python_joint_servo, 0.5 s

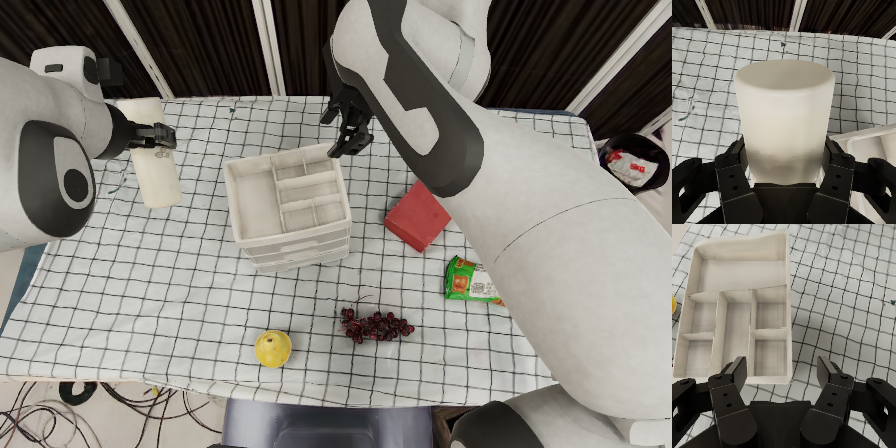R joints 9 34 7 -74 27 106 -145, 671 38 287, -12 48 -87, 96 29 2, 62. L joints 18 -6 -9 -128 -11 147 -36, 600 326 333, 43 -2 -90, 10 -99 7, 58. Camera 281 -10 861, 36 4 -93, 9 -100 -1
right.servo_j([0.159, 0.585, 0.130, -1.297, 0.470, 1.856, -2.529])
right.gripper.move(0.062)
left.servo_j([0.312, -0.110, -0.165, -2.235, -0.186, 2.561, -0.626])
left.gripper.move(0.058)

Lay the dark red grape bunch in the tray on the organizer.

right.servo_j([0.170, 0.269, 0.111, -1.740, 0.426, 1.977, -2.504])
left.servo_j([0.244, -0.106, -0.063, -2.384, -0.637, 2.848, -0.071])
left.gripper.move(0.018)
